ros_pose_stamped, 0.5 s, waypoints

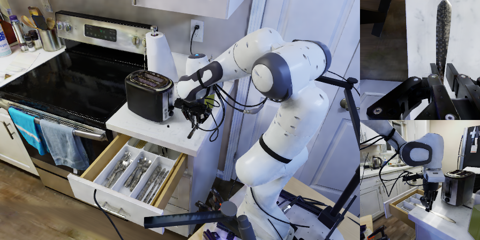R 419 -89 49, -6 1 -100, 92 38 -5, 18. Camera -222 630 863, 56 -54 -63, -69 -73 1
pose: {position: {x: 0.4192, y: -0.0892, z: 0.0492}, orientation: {x: -0.555, y: -0.831, z: 0.014, w: 0.026}}
gripper: {position: 0.0180}

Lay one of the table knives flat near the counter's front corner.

pose: {position: {x: 0.4258, y: -0.0930, z: 0.0150}, orientation: {x: -0.551, y: -0.834, z: 0.023, w: 0.016}}
gripper: {position: 0.0002}
